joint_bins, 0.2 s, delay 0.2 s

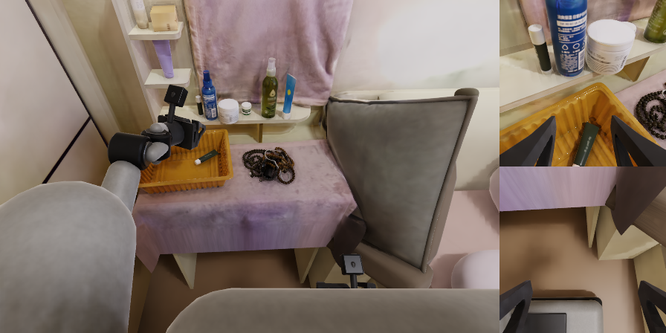R joints 59 33 -4 -143 14 32 17, 284 -162 -111, 67 -1 -74, -1 -100 0, 89. L joints 3 27 7 -124 20 47 -21, 614 211 142, 83 -37 -42, -40 -92 2, 46. Torso joints 560. Base. Camera 65 62 554, 70 0 -72, 0 -100 0

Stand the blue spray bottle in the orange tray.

128 128 128 128 128 128 128 251 115 103 116 126 116 138 164 158 128 128 128 128
